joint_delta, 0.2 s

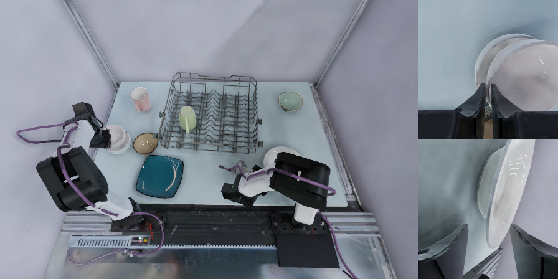R joints 69 106 39 -51 58 35, 174 -231 38, 70 -54 -46, 33 -33 88, 48. L joints 26 90 64 -43 -15 -64, 296 466 106, 18 38 -91, 98 2 21, 4. Camera -119 12 855, 51 2 -86, 1 -100 -2

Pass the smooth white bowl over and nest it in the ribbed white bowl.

R476491492560513448501 L500510477515510507496
